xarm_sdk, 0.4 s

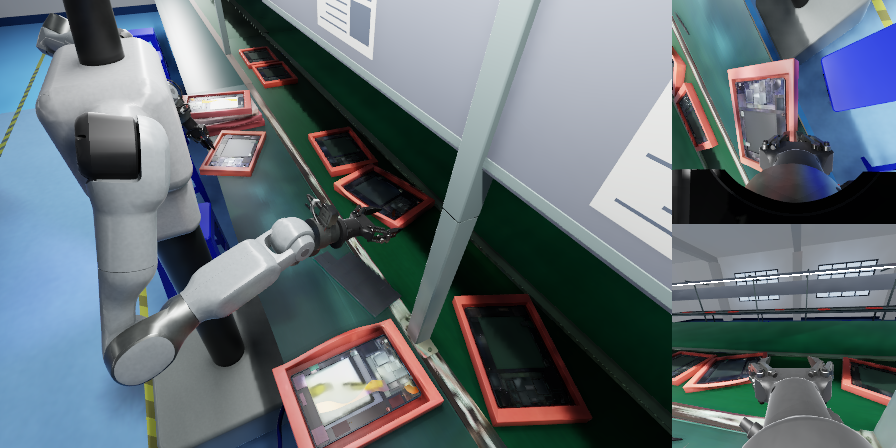R 530 -212 205, 95 15 -28, 15 -99 -2, 89. L 169 664 27, 42 -5 -91, -81 43 -40, 17. Camera 104 -787 852, 30 66 -69, 91 -42 0
right.set_servo_cartesian([530.1, -211.9, 204.8, -175.8, -74.0, 4.6])
right.set_gripper_position(850)
left.set_servo_cartesian([169.3, 664.3, 27.3, -156.3, 8.0, -114.4])
left.set_gripper_position(157)

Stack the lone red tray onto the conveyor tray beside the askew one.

left.set_servo_cartesian([179.3, 653.0, 68.4, -156.4, 8.0, -114.5])
left.set_gripper_position(0)
